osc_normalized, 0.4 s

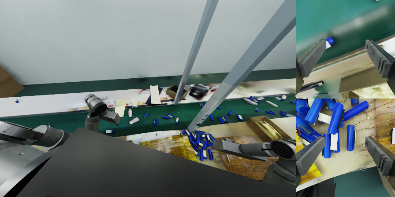R 377 -368 125, 22 0 -98, -1 -100 0, 53. L 371 350 123, 11 0 -99, -3 -100 -1, 52. Base. Head 14 46. Camera 142 17 716, 67 18 -72, 26 -97 0

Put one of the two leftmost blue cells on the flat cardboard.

[0.128, 0.436, -0.002, 0.015, -0.077, -0.014, -0.13, -0.008, 0.067, -0.153, 0.153, 0.060, -0.549, -0.13, 0.000, 0.001, -0.005, 0.000, 0.000]
